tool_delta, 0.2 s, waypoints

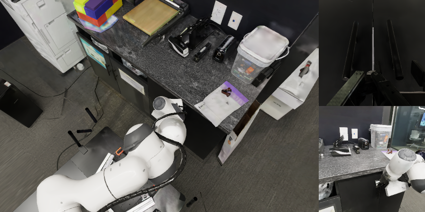R 105 1201 594, 31 89 34, -75 0 67, 51. Camera 1060, 0 89 46, 100 0 0

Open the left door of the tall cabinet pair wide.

R499502512498500498499
